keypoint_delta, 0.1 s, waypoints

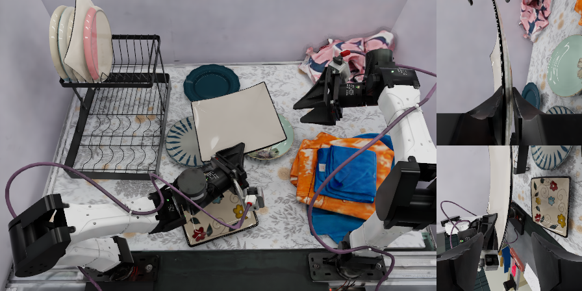R 190 669 501, -89 39 24, 41 91 3, 59. L 42 710 416, 77 2 63, 20 94 -27, 9. Camera 964, -2 86 52, 100 2 0

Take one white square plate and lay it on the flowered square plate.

R499489495498493497500502502 L502497501499482504503498497
